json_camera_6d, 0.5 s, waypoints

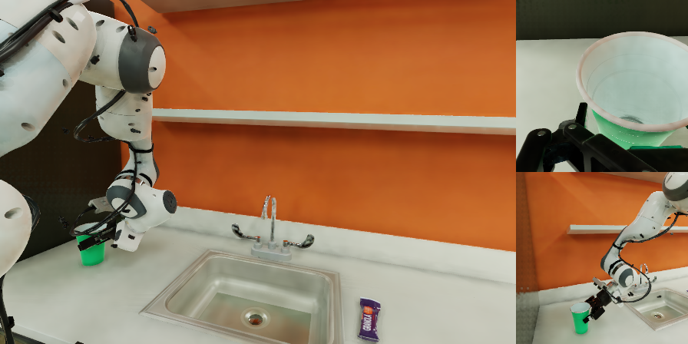R -542 231 825, -85 42 30, 27 -13 95, 88. Camera 560, 4 -99 -16
{"arm": {"position": [-0.542, 0.231, 0.825], "rotation": [-0.443, -0.896, 0.003, 0.274, -0.132, 0.953], "gripper": 0.088}}

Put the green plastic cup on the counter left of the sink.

{"arm": {"position": [-0.543, 0.226, 0.823], "rotation": [-0.444, -0.896, -0.006, 0.271, -0.141, 0.952], "gripper": 0.081}}
